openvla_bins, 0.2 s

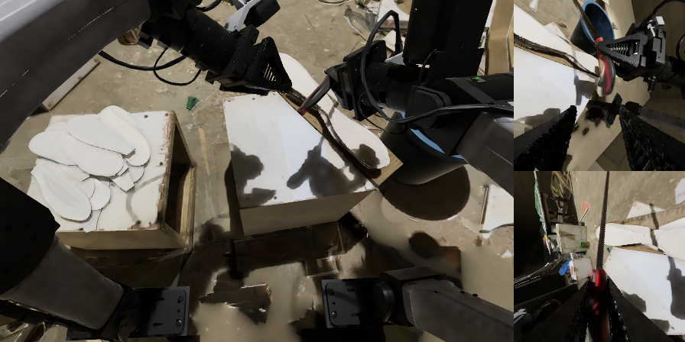R 136 -167 461, -38 -41 83, 35 77 54, 22. L 25 -133 409, 78 30 55, 52 19 -83, 60. Camera 545, 2 -39 -92

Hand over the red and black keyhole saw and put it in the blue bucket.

146 119 130 119 130 147 0 113 122 118 128 128 128 162
